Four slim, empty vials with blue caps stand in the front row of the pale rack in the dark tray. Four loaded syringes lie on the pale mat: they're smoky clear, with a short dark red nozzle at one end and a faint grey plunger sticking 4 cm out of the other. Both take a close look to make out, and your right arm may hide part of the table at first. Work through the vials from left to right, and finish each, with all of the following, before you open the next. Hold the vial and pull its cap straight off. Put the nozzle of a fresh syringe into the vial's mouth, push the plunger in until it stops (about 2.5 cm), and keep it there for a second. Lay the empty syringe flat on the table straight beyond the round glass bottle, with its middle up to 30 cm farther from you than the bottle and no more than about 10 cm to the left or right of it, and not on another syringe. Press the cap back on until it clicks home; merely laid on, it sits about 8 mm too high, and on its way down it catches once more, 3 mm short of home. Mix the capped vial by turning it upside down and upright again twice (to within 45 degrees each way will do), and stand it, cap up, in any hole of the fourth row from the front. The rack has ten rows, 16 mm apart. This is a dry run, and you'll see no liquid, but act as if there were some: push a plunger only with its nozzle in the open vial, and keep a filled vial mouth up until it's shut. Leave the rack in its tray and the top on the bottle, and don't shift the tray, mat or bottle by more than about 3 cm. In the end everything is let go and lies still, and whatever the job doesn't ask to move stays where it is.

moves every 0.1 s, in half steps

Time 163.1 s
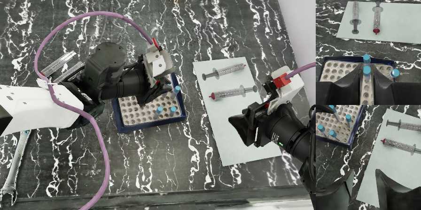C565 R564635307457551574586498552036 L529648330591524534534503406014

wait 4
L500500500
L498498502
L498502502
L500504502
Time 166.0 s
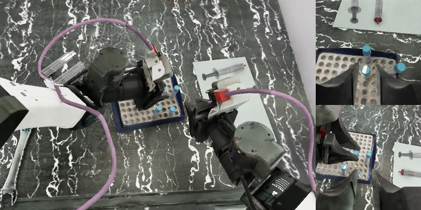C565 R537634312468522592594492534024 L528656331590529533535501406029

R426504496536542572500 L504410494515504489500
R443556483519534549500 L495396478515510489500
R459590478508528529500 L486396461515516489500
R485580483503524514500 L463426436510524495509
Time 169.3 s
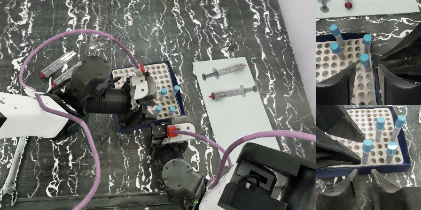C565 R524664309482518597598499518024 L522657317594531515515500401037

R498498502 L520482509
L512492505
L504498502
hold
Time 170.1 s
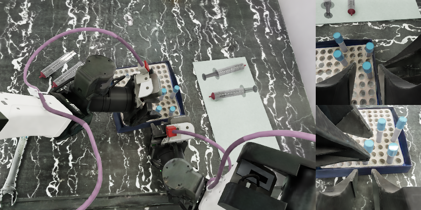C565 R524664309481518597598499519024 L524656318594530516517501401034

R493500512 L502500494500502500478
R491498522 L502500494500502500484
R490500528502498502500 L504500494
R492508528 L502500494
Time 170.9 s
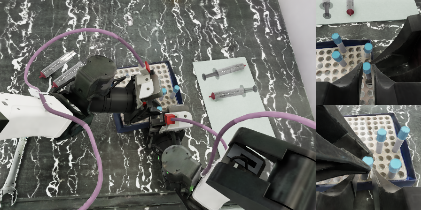C565 R523665316482516597598500518024 L525656318594530516517501401016

R496504502
R498504500
R498504500
hold
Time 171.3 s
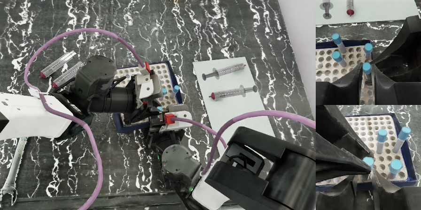C565 R523665316482516597598500519024 L525656318594530516516501401016

hold
hold
hold
hold
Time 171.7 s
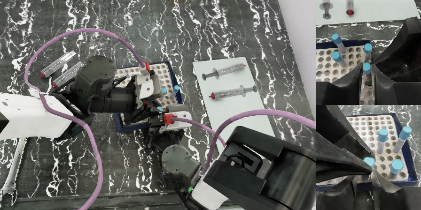C565 R522665317481516597598500519024 L525656317594530516516501401016

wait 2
R502504500 L500502498498500502500
R502506500498500498477
R502506498498500498477
R502510498496500496487
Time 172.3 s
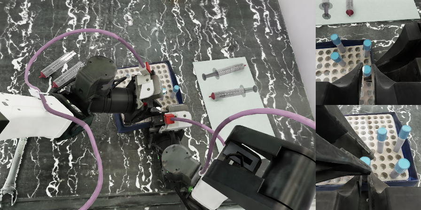C565 R523666317482517597598500519010 L525656317594530516516501401016

R502514496496498494491
R507532488489496485491 L500502498498500502484
R511552483483494479491 L500502498500500502484
R522582469474492466491 L498502498500500502486
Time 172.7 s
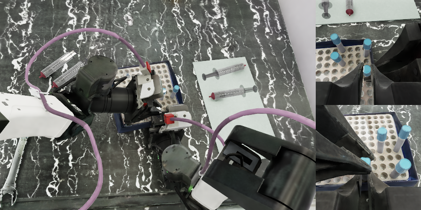C565 R523666317482517597598500519010 L525656317594530516516500401014

R534610458463490454491 L498502498500500500486
R545630446457488448491 L498500498500500500486
R554648437451486439491 L498500498
R558654433447486437491 L500500498
R562660429446486435491
R562660429446486435491
R562660429448486435491
R562658429447486437491
R562658429447486437491
R560654429447486437491
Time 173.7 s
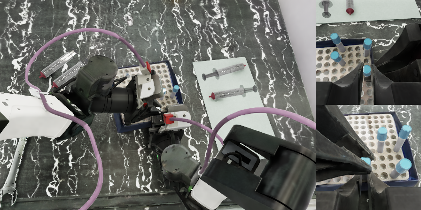C565 R523666317482516597598500519010 L525656318594531516517500401014

R562658429446486435491
R562658427446486435491
R562658427446486435491
R562658427446486435491 L504480500506502494490
R562658427446486435491 L508462504513504489490
R562658427446486435491 L514438507519504483490
R562658427446486435491 L518414509525506477490
R562658427446486435491 L521390513532506472490
R562658427446486435491 L525368515538508466490
R562658427446486435491 L529344518544508460490
R562658427446486435491 L533322520551510455490
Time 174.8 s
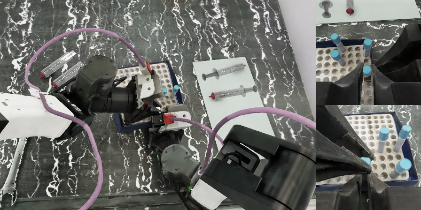C565 R523666317482516597598500519010 L525656318594531516517500401014

R562660427446486435491 L535304524555510451490
R562660427446486435491 L539286526559512447490
R562660427446486435491 L539282526561512447490
R562660427446486435491 L540278528561512445490
R562660427446486435491 L540278528561512445490
R560660427446484435491 L539294526557510449490
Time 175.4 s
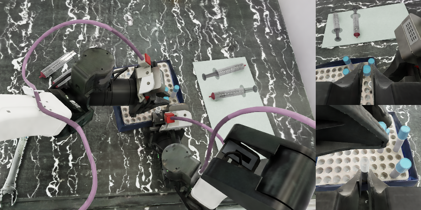C565 R523666317482516597598500518010 L529639320598514516514514402014

R560660425446484435491 L519368517538504468490
R560660425446484435491 L504448508517500487490
R560660425446484435491 L499476510506498494490
R560660425446484435491 L497478512506498494490
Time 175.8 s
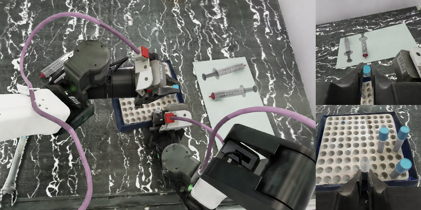C565 R523666317482516597598500518010 L531630320599505514513522403014

R560658425446484435491 L497480512506498496490
R560658425446484435491 L497482510506498496490
R560658425445484437491 L500486508
R562658425445484437491 L500486506
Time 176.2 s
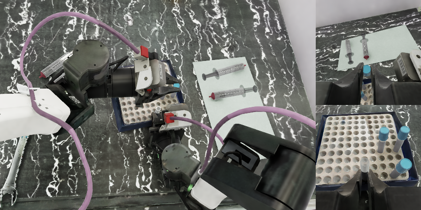C565 R523666317482516597598499518010 L531628320599503514513523404014

R562658425445484437491 L500490506
R560658425445484437491 L500494504
R560658425445484437491 L498498504
R558658425445484437491
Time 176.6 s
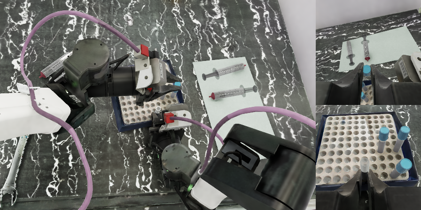C565 R523666317482516597598499518010 L531627320599502514513524404014

R560658425445484437491
R560658425445484437491
R560658425445484437491
R545628440457486450521 L484518499487492509490
R533596456468490464521 L470536498475484519490
R524562471479494477518 L443536485465478524490
R525530487491502487500 L419540473458472530490
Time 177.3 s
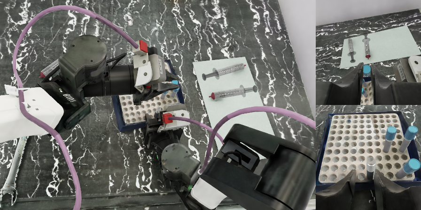C565 R521666317479517596598500522030 L528625319598506519517521404014

R520506497496506496500 L402544463452468533490
R514484503502506502500 L396542460450464533490
R510462505506506508500 L396540460450464531490
R506440508511506515500 L396544460450464531490
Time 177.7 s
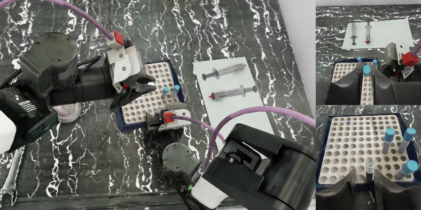C565 R521664318479515597598501521030 L514618314594516531530512405014

R502420506515504519500 L408534467459468524490
R502414504515504521500 L419522473465472518490
R504414502515504521500 L443528481471478514490
R508416498513504519500 L463538490473484513490
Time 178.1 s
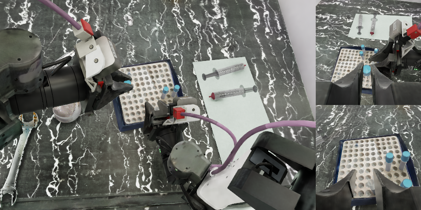C565 R520651319478504597597511522030 L503612310589521541540507409014

R510432507507506512500 L480548495475490511490
R509446515502506506500 L488550499479492509490
R505452548496512502500 L492542502484494507490
R498448580494516500500 L494538502486494505490
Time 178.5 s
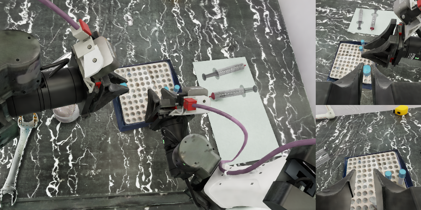C565 R520640324482498598597516518030 L502613310588524542542505409014

R496446604488518499500 L494538500486496505490
R502454610484518499500 L496538500486496505490
R514470605474514499500 L496536500486496505490
R525482600470512498500 L496534500488498505490
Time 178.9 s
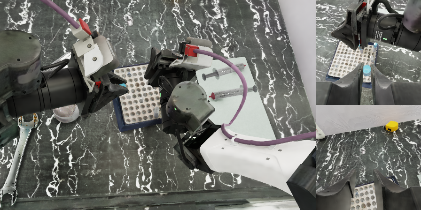C565 R521628343494500600598519506030 L502614310587526542543503410014

R537502592462510500500 L498530500490498505490
R543518585456510502500 L498522500494500504490
R554542571446510505515 L500510500
R561564559438510507515
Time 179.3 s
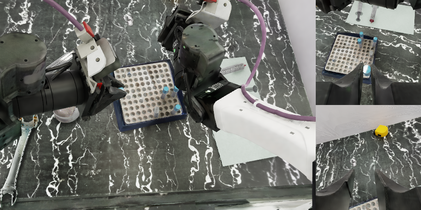C565 R530623360502513599597523495039 L501618310586530542544500410014

R574588536427510512510 L502496500
R583600521423512518500 L502494500
R591614491414518527500 L502496500
R594620469408524535500 L502496500
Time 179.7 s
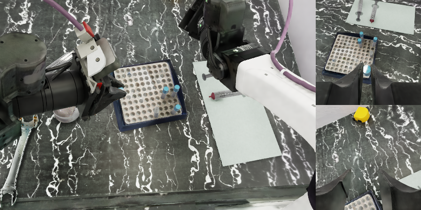C565 R545631368508542590594527478045 L501618310585530542544500410014

R594624435401532545500 L502496500
R591622411395540552500 L502496500
R585614379391550560500 L502496500
R578604358386560564500 L502494500
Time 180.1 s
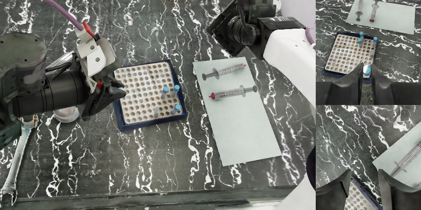C565 R562644362509578562579532448045 L501618310586530542544500410014

R565584345388568568500 L502494500
R553564343390574568500 L502496500
R542548364404572561500 L502496500
R536536386417568551500 L502496500
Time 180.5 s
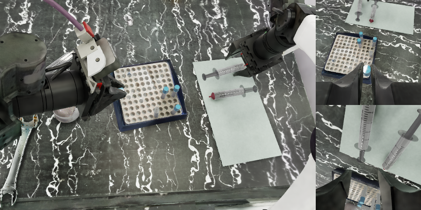C565 R575654348497598521546520414045 L501618310586530542544500410014

R517542411434550538500 L502496500
R504548426444536527500 L502496500
R489542441457520518500
R483530453467512512500
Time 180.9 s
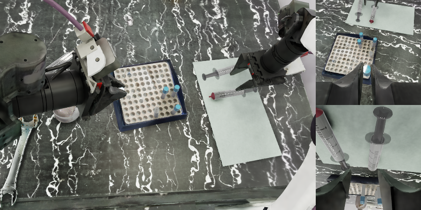C565 R578662342487599501530505405045 L501618310586530542544500410014

R484512465478508507500
R488498471484506505500
R489494473484506503500
R490494471484504503500
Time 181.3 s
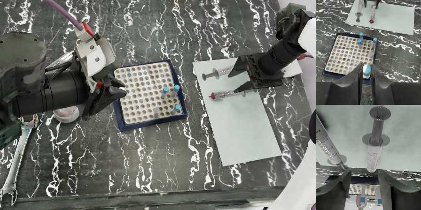C565 R578663342486599500529504404045 L501618310586529542544500410014

R492496471484504503500
R490498469484504503500
R492500471486504501500
R493500478490504501500
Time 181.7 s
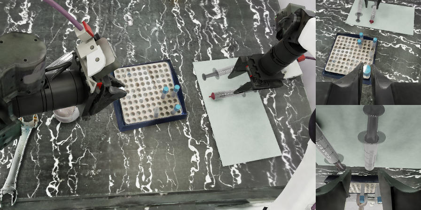C565 R577662340485599496527500404045 L501618310586529542544500410014

R495498486494502502500
R497500490
R496500494
hold
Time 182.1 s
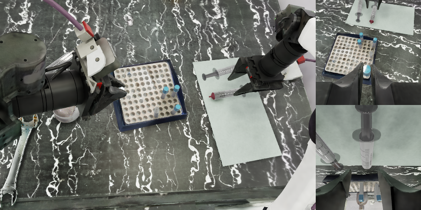C565 R577662339484599494526498403045 L501618310586529542544500410014

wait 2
R504514506504500498500
R507528514508498498500
R507544510506498498500
R506552506
R504554498500498500500
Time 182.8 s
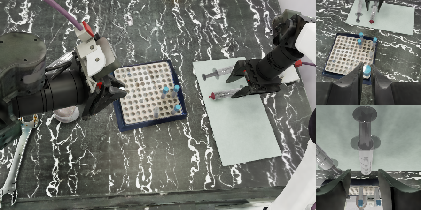C565 R577666338484599494526498403045 L501618310586529542544500410014

R502554494496498500500
R502538500
R504526502
R504514502
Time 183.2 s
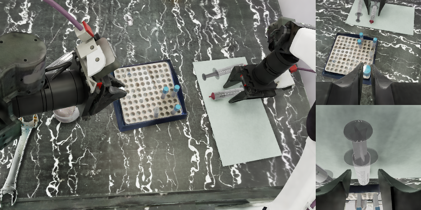C565 R577671337484598492526496403045 L501618310586529542544500410014

R504512502
R504512502
R504510502
R504510502
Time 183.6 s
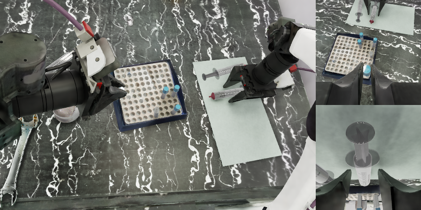C565 R577671337484598493526497403045 L501618310586529542544500410014

R502508500
R502506498
R502504498
hold
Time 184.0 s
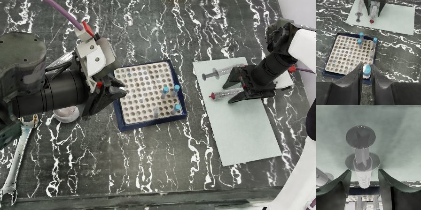C565 R577672337484598493526497404045 L501618310586529542544500410014

hold
hold
hold
R500500502
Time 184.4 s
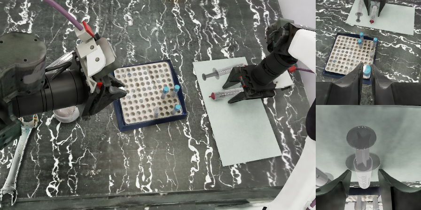C565 R577672337484598493527497404045 L501618310586529542544500410014

R500500502500500500460
R500502502500500500460
R498498496498500500470
R498496492496500502480
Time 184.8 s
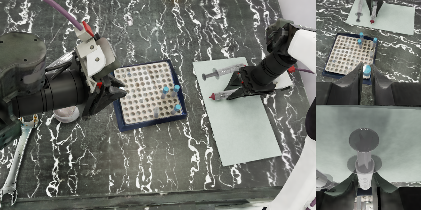C565 R577673337484598492527497404021 L501618310586529542544500410014

R497484486494500502480
R497472484494498502480
R500448502506488498490
R505422522520480495490
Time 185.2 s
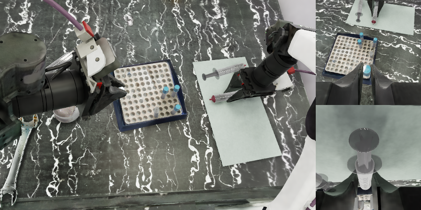C565 R577672335484598489529495404021 L501618310586529542544500410014

R500394536540464492490
R496370542557452489490
R486354539569440486490
R482356533575434482490
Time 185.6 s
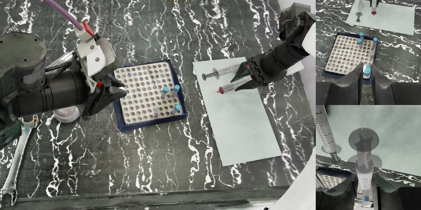C565 R577657339487599508547514413021 L501618310586529542544500410014

R467372522575428480490
R457386518573428478490
R447390517575428476490
R437386519579428476490
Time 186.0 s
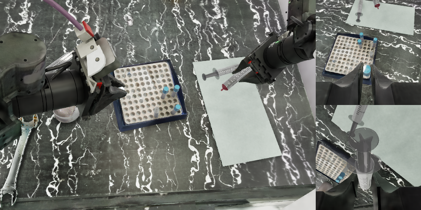C565 R572643338488593534574531440021 L501618310586529542544500410014

R431378522588430475490
R428368528594432475490
R422364530599436477490
R418362532603440478490
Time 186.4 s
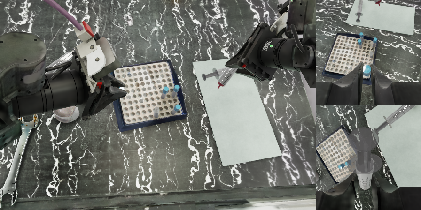C565 R562630336482578560591537480021 L501618310586529542544500410014

R407374517605444480490
R398382504607446480490
R392384494611450482490
R392376490617456484490
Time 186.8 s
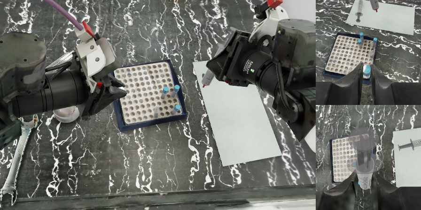C565 R547624331466552578594528521021 L501618310586529542544500410014

R395372478621464493490
R398372464622468501490
R404414455602474506490
R412450453584478509490
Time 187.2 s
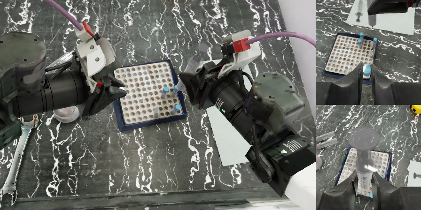C565 R531623322450521584586508550021 L501618310586529542544500410014

R434494470558486507490
R453522483538492506490
R474518499526500507490
R482504501520502509490
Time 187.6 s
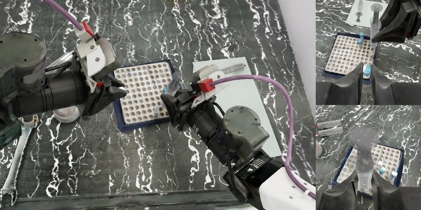C565 R525638317445518582583500556021 L501618310586529542544500410014

R482480501519500511490
R484472503517500513490
R486464503517500513490
R488460503515500513490
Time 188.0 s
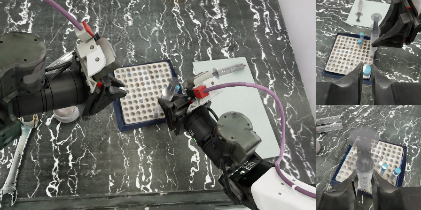C565 R524641317445518582583499556021 L501618310586529542544500410014

R488454503515500513490
R488452503515500513490
R490454503515500511490
R488454503515500511490
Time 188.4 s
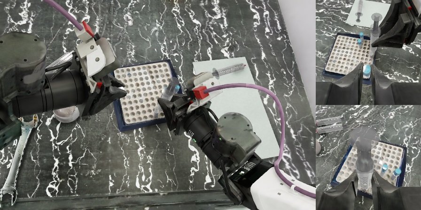C565 R524640317445517582583499556021 L501618310586529542544500410014

R490456503515500511490
R494462504512500509490
R498472504510500507490
R500482502506500504490
